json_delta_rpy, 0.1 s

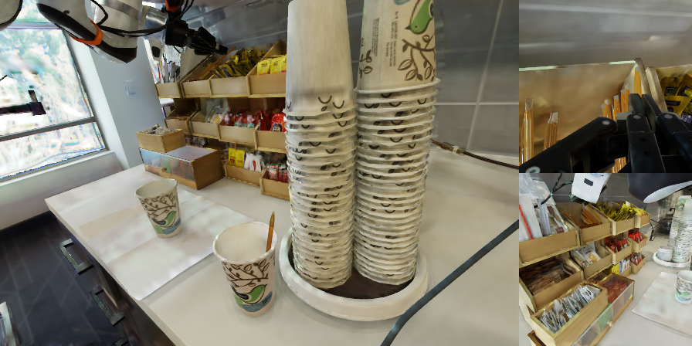R 789 138 387, 75 -52 -42, -42 -85 31, 6. Camera 203 -516 329, 66 64 -39, 65 -75 -12

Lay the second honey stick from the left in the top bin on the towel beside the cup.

{"arm": {"position": {"x": -10.5, "y": 2.6, "z": 0.4}, "grip": 0.06}}
